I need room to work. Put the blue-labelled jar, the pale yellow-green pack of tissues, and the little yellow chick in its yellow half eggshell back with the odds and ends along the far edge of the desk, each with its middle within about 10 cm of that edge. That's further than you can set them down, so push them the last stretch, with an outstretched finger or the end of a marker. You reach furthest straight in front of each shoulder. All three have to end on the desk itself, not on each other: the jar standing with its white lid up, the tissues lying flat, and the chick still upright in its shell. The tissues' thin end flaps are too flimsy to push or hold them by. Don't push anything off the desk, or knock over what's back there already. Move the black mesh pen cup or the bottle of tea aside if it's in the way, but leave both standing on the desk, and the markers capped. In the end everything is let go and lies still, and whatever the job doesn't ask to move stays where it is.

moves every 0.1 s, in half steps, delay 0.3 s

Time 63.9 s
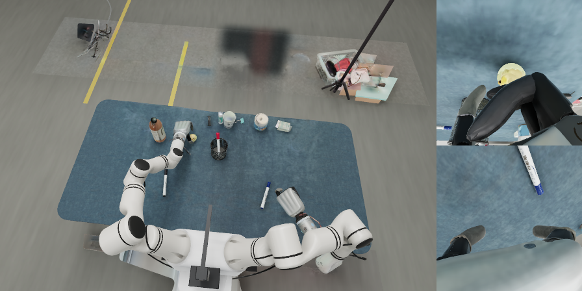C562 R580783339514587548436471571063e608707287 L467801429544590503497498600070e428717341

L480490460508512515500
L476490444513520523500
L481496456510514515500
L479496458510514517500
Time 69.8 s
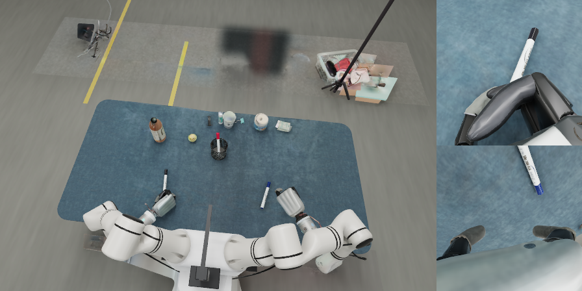C562 R580783339514587548436471571063e608707287 L435813350473568568593500537022e399736308

L500498500500500500495
L498498500500500500495
L500500502500500500495
hold
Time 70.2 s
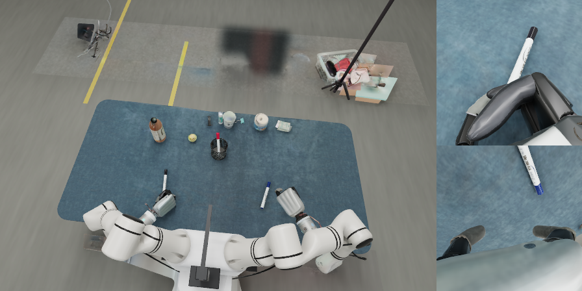C562 R580783339514587548436471571063e608707287 L435813350472568568593500537016e399736308

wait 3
L509486505497496492489
L517472510494492485490
L528464521491486477490
L537466528489482471490
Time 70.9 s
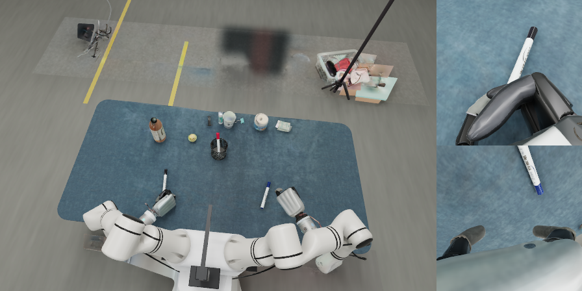C562 R580783339514587548436471571063e608707287 L436812350473569567593500538016e399735309

L540468532488482467490
L538472532490482467490
L534474531491482469490
L533474529489482469490
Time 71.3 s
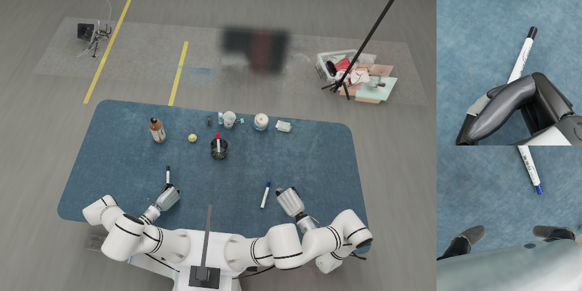C562 R580783339514587548436471571063e608707287 L442806355480578560587486547015e399733313

L531474529489482469490
L528476531489482469490
L525476529487482469490
L523476530489482469490
